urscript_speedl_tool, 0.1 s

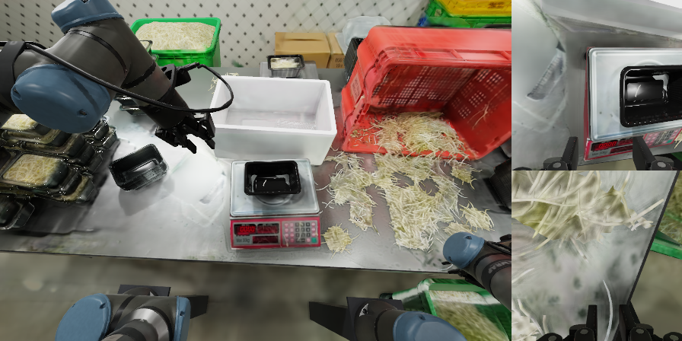R 609 722 71, 0 100 0, 28 0 -96, 22. L -145 415 325, 31 95 1, 95 -31 2, 50. Camera 742, -1 86 52, 100 2 0

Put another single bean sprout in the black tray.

speedl(in_tool([-0.003, 0.002, 0.005, 0.00, 0.00, 0.00]), a=5) # right
rq_move(189) # right
speedl(in_tool([0.000, 0.000, 0.000, 0.00, 0.00, 0.00]), a=5) # left
rq_move(110) # left
